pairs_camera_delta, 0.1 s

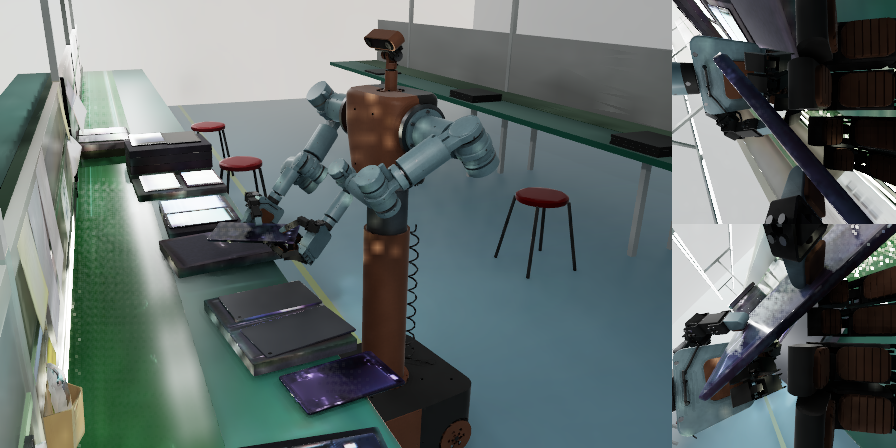R -238 23 1955, 36 31 -88, 24 -94 -23, 6, tips -73 -82 99, -71 -104 107, -43 -98 93, -14 -82 62, 5 -92 52. L -173 33 1906, -86 -43 28, -41 90 11, 9, tips -72 86 97, -73 116 109, -41 101 92, -12 83 62, 8 92 52. Base. Camera 858, 0 -94 -34

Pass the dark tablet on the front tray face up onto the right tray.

R: position x=+0 y=+1 z=+1 rotation rx=+0.1 ry=+0.1 rz=+0.0 grip=-6 thumb thumb_x=+0 thumb_y=+0 thumb_z=+0 index index_x=+0 index_y=+0 index_z=+0 middle middle_x=+0 middle_y=+0 middle_z=+0 ring ring_x=+0 ring_y=+0 ring_z=-1 little little_x=+0 little_y=+0 little_z=+0 | L: position x=+0 y=-1 z=+0 grip=+35 thumb thumb_x=-2 thumb_y=-8 thumb_z=+8 index index_x=-3 index_y=+8 index_z=+3 middle middle_x=-13 middle_y=+38 middle_z=+20 ring ring_x=+0 ring_y=+0 ring_z=+0 little little_x=+0 little_y=+0 little_z=+0
